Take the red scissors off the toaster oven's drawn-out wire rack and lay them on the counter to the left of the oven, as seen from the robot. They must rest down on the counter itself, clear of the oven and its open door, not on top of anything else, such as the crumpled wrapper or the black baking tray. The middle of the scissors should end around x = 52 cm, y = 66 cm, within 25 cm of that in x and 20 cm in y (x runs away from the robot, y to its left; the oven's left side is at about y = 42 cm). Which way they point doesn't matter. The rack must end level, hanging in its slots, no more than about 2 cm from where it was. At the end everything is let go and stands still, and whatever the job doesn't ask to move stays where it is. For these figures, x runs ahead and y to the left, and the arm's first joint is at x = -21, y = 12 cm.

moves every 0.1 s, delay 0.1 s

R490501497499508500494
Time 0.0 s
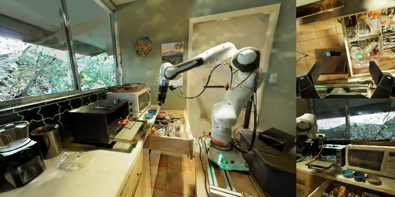C512 R522565469488599499544506590088e629484403

R480501495498516501494
R466502491497522501490
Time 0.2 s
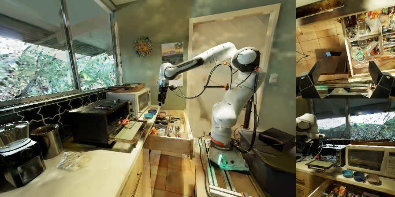C512 R522565469488599499547506588084e629484403

R455502490497525501494
R461501493498520501495
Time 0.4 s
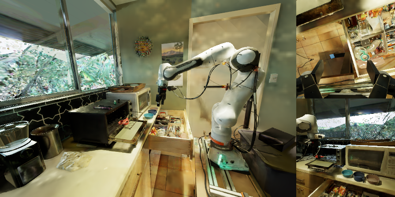C512 R520566468487599500553507584081e628483403

R458501494497519501494
R455501495497520501494
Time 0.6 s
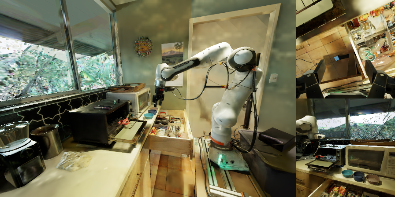C512 R513566465487599500564508577075e623483405

R457499496497519501500
R453500494497520501494
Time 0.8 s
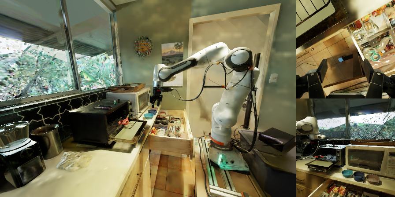C512 R507567464487599500570509571070e619482406

R450500493497521501494
R454500494497519501500
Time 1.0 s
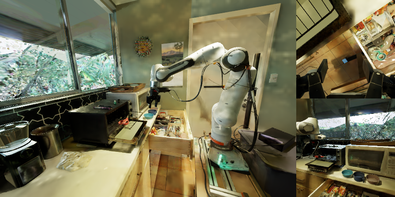C512 R502567462486599500576510564066e615482407

R452501493497519501495
R450502492497521502495
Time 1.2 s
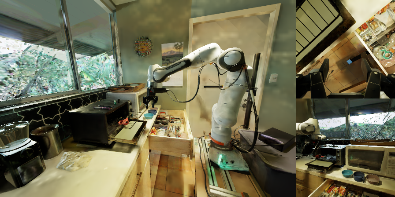C512 R496568461486599501582511556063e610482409

R454501493497519502500
R452502492497520502500
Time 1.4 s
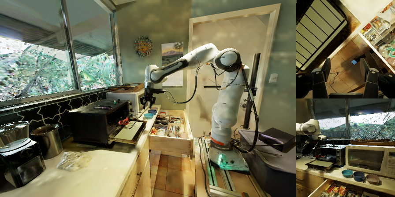C512 R489568460486599501587512548058e606482410

R449502491496521501500
R453502492497519501500
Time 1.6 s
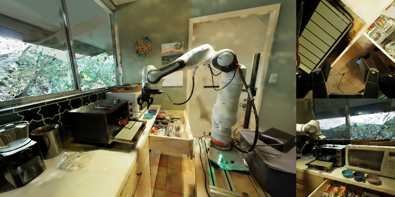C512 R484569458485599501591513540058e602483411

R451504492497519501500
R449505492497520501500
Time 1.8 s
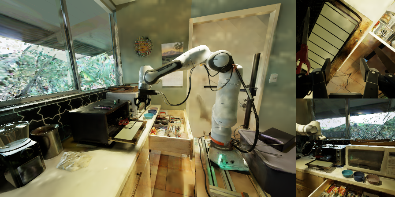C512 R478569456485599501594514531058e597484413

R454505493498519501500
R455505494498518501500
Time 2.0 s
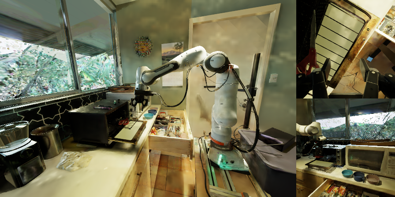C512 R473570455484599501596515524058e594484414

R460505496499518500500
R464504498499516500500
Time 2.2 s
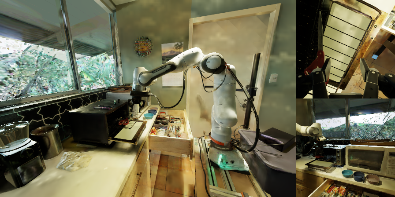C512 R467571453484599500598516515058e590486416

R469502499500514500500
R474502500500512500500
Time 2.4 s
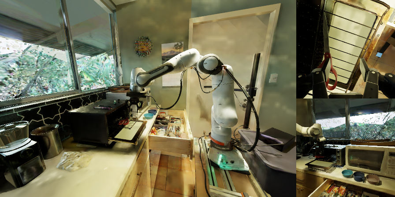C512 R462572452484599500598516507058e586487417

R478501500500511500500
R481500500500510500500
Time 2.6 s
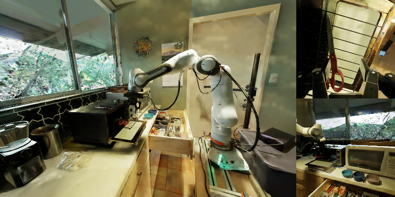C512 R458573451484599501599516500058e582488418

R484500500500510500500
R485500500500509500500
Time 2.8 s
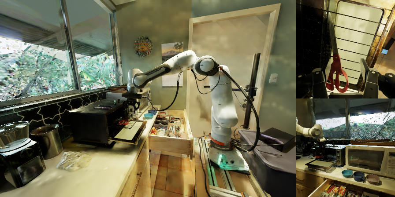C512 R456574451483599501598517495058e581489418

R486500500500509500500
R485500500500508500500
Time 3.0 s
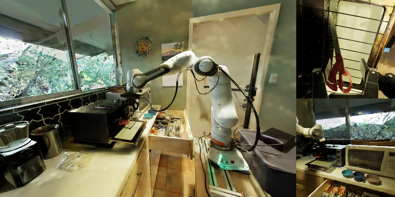C512 R455574451483599501598517491058e580490419

R488499501501506500500
R491499501501504499500
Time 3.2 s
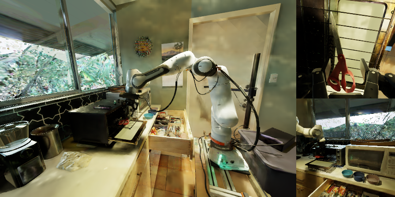C512 R453574450483599501598517488058e579490419

R494498502501503499500
R495498502
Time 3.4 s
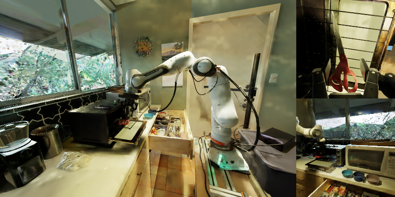C512 R452574450483599501598517486058e578490419

R496498502
R497498502
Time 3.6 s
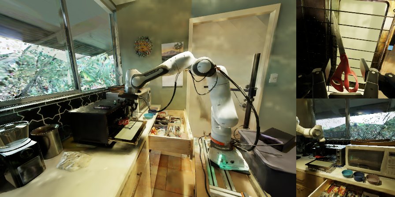C512 R452574450483599501597517486058e578491419

R498498501
hold
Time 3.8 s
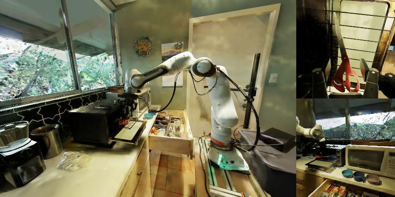C512 R451574451483598502597517485058e577491419

hold
hold
